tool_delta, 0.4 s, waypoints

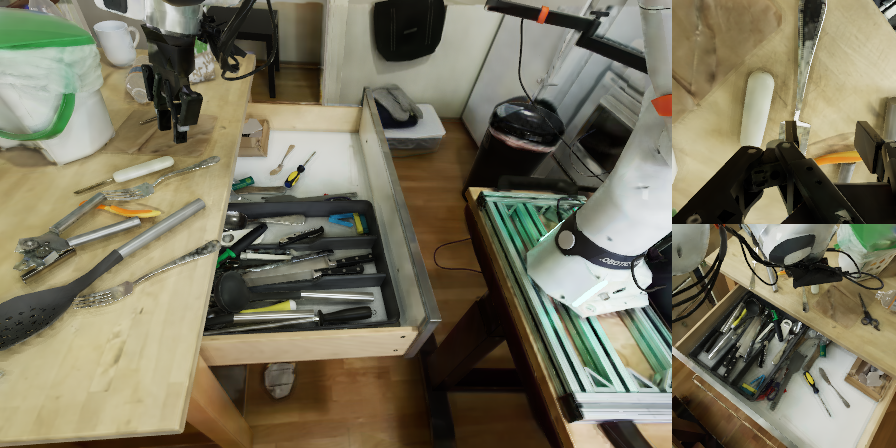R -268 351 508, -21 96 -19, 75 3 -67, 43. Camera 457, 6 75 66, 100 -7 0

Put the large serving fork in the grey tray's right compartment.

R469485545502505508499
